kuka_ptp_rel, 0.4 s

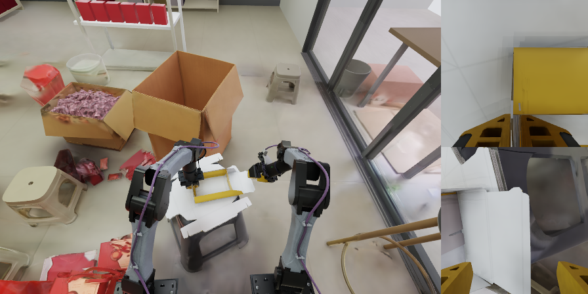R joints -11 128 89 -52 -41 -14, 422 -197 523, 12 65 -75, 10 -76 -64, 61. L joints -20 128 100 -66 1 -30, 385 88 526, -7 -1 -100, 17 -98 -1, 3. Camera -65 -1 1345, 63 -4 -77, -5 -100 2

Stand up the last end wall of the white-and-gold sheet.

R: PTP_REL {A1 -0.07, A2 0.03, A3 -0.02, A4 0.15, A5 0.01, A6 0.19}
R: GRIP(62.0)
L: GRIP(0.0)
